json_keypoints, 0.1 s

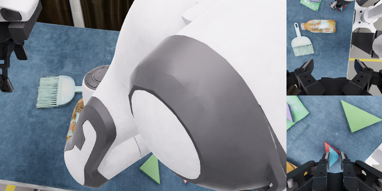R 283 54 33, 0 0 -100, -81 -59 0, 21. L 320 254 295, -4 -2 -100, -100 -7 4, 85. Camera -90 -79 820, 60 10 -80, 16 -99 0
{"right": {"points": [283.3, 53.9, 153.5, 300.0, 66.3, 33.5, 266.8, 42.1, 33.4]}, "left": {"points": [325.5, 256.8, 414.8, 268.0, 250.7, 297.3, 372.6, 257.6, 292.6]}}

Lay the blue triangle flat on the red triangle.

{"right": {"points": [283.4, 53.8, 148.6, 305.6, 70.0, 28.6, 260.9, 38.0, 28.6]}, "left": {"points": [331.9, 240.1, 387.3, 277.6, 223.0, 269.4, 378.9, 250.3, 265.5]}}
